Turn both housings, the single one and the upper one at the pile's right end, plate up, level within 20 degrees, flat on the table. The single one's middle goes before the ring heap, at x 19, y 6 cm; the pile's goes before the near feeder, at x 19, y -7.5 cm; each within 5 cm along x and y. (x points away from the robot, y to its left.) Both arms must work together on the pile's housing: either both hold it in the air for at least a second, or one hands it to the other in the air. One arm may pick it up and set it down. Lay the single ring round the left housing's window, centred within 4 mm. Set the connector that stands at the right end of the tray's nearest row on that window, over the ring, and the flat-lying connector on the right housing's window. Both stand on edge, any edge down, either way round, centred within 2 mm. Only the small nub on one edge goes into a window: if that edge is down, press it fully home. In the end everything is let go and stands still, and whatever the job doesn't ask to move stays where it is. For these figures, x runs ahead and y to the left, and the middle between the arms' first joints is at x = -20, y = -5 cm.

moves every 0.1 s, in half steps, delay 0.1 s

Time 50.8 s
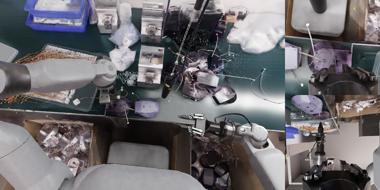C570 R530671286403506523477497403029e620639185 L460712317496600493400496497016e409574284

L506508495500506500500
L504510502
L504510504e491514509
L505506506e489512505
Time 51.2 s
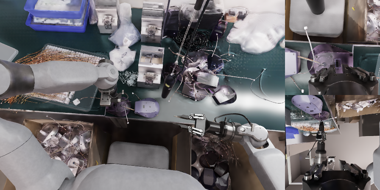C570 R530671286403506523477497403029e620639185 L460715315495600493400495501016e410576286

L505500508
L503496508
L503496508
L503496508
L503496508
L503496506
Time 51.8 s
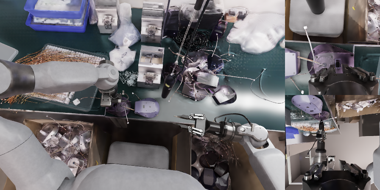C570 R530671286403506523477497403029e620639185 L461716315495600493400495502016e409577287

L500496504
L500498504
hold
hold
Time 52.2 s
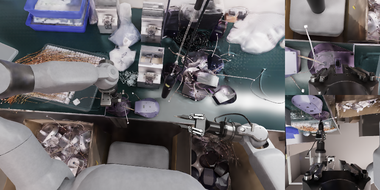C570 R530671286403506523477497403029e620639185 L461716316495600493400495501016e409577287

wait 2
L500502500500502498500
L502502500
L502506500
L502508500498502500500
